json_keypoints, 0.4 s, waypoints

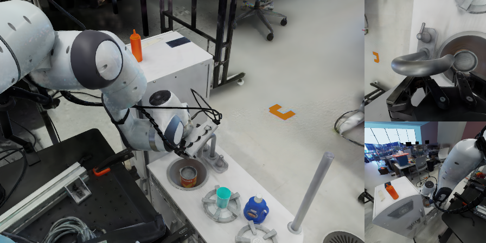R 649 246 78, 41 -2 -91, -89 -21 -40, 45. Camera 190 -365 924, 40 62 -67, 84 -54 0
{"arm": {"points": [600.1, 248.0, 187.6, 678.0, 252.8, 90.9, 619.9, 239.3, 65.2]}}

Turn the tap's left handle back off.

{"arm": {"points": [605.0, 254.3, 182.4, 683.5, 260.1, 86.1, 625.2, 246.3, 60.0]}}
